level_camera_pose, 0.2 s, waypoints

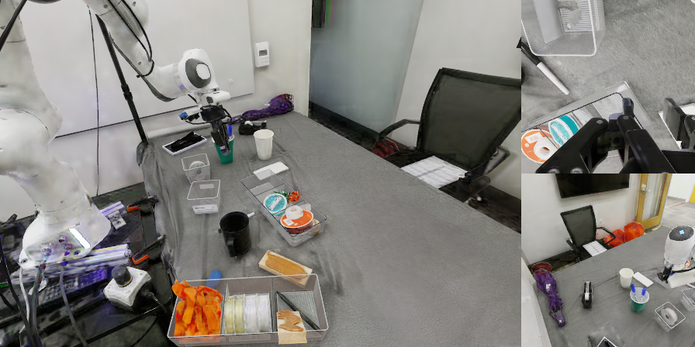R -158 467 838, 20 94 -28, 9 27 96, 32. Camera 621, -4 57 82, 100 7 0
R461617459520594472509527596032

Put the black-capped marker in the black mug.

R463620450507597478490523597032
